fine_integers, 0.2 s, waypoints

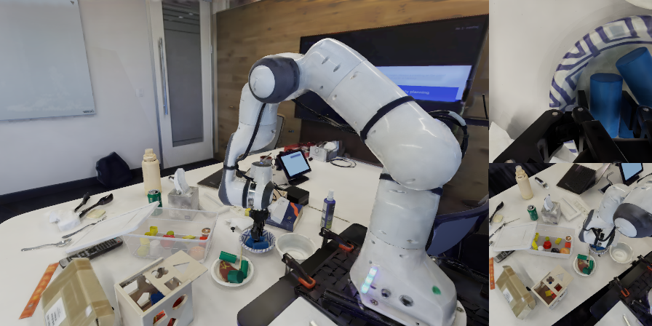R 472 -78 23, 5 -10 -99, -44 89 -11, 36. Camera -98 560 650, 68 -65 -33, -68 -73 3
47156,-7772,2338,-7055,30285,-1729,3627

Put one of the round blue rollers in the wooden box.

47208,-7684,2453,-7168,30261,-1941,3639
